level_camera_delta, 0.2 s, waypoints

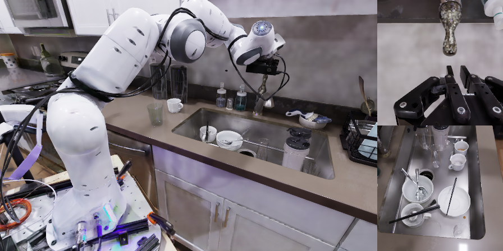R 416 201 1021, 41 58 71, -87 -1 50, 19. Camera 486, 0 47 88, 100 1 0

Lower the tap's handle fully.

R512513514500500500501
